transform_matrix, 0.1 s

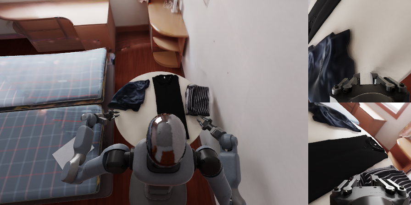R 359 -278 161, 76 43 -49, 65 -57 50, 23. L 443 352 17, 51 -50 -70, -73 17 -66, 22. Camera -128 34 1257, 48 1 -88, 2 -100 0
right matrix: 0.063 0.648 0.759 0.359 0.696 -0.574 0.432 -0.278 0.716 0.501 -0.487 0.161; gripper: 0.023
left matrix: -0.453 -0.735 0.505 0.443 -0.846 0.175 -0.503 0.352 0.282 -0.656 -0.701 0.017; gripper: 0.022

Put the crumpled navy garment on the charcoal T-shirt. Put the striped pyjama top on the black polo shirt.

right matrix: -0.042 0.697 0.716 0.372 0.826 -0.379 0.417 -0.284 0.562 0.609 -0.559 0.147; gripper: 0.022
left matrix: -0.453 -0.734 0.506 0.443 -0.846 0.175 -0.504 0.352 0.281 -0.656 -0.700 0.017
